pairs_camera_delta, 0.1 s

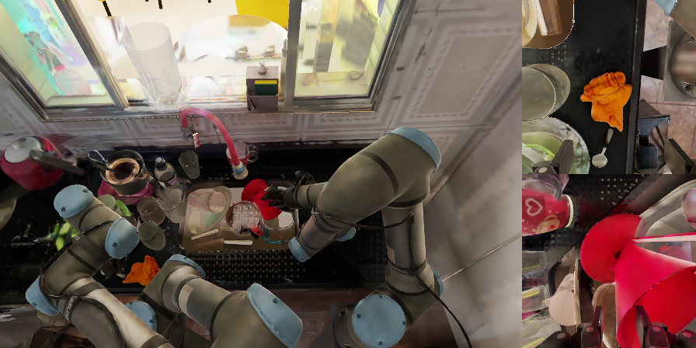R 25 100 1162, -67 14 73, 62 64 45, 34. L -408 245 930, 3 62 79, 7 78 -62, 88. Camera 1179, -2 -55 -84

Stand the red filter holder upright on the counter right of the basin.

R: position x=-3 y=+0 z=+2 rotation rx=+0.0 ry=+0.0 rz=+0.1 grip=-1 | L: position x=+0 y=+0 z=+0 rotation rx=+0.0 ry=-0.1 rz=+0.0
